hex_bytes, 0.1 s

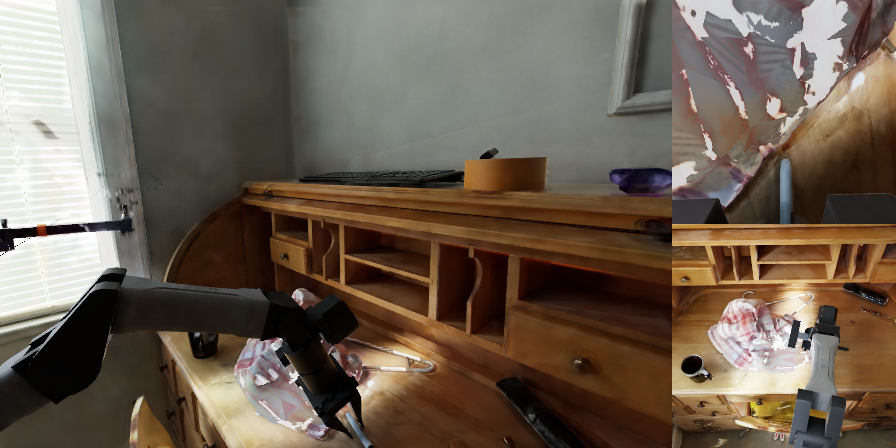R 18 446 498, 34 89 29, 82 -44 38, 22. Camera 467, -1 18 98, 100 3 0

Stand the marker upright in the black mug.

801800817800800800B58
